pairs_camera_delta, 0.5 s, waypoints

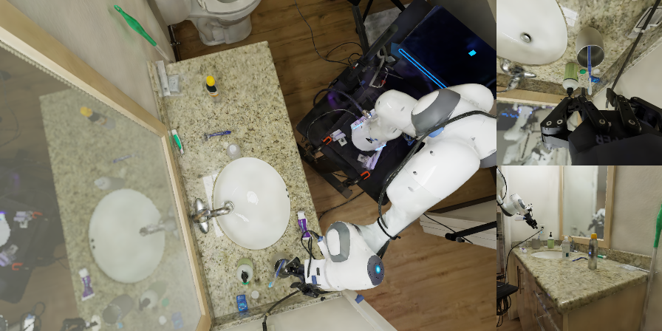R 145 401 872, -52 41 75, 55 83 -8, 48. Camera 1128, 0 -10 -100

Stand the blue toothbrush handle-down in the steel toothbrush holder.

position x=+16 y=-17 z=-9 rotation rx=+0.7 ry=+1.8 rz=-1.0 grip=+2
